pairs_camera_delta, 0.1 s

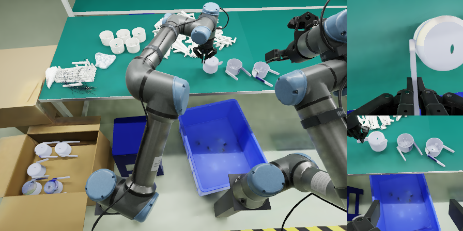R 394 -204 783, -1 0 100, 100 -2 1, 87. L 169 -311 1191, 1 52 86, 99 10 -8, 7. Camera 1005, -1 -52 -86

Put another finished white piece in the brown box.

R: grip=+1 | L: position x=-48 y=-14 z=+0 rotation rx=-0.1 ry=-2.1 rz=-3.5 grip=-7
